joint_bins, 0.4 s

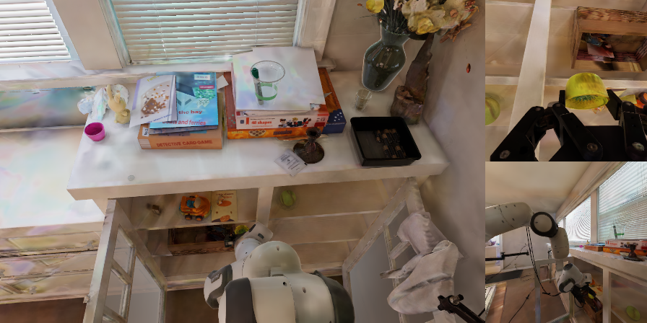R joints -20 65 6 -106 1 212 -10, 675 -164 63, 62 -12 -77, 18 98 -1, 57. Camera 229 1 1135, 56 -21 -80, -33 -94 1

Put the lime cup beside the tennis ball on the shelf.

106 128 130 128 119 127 128 48
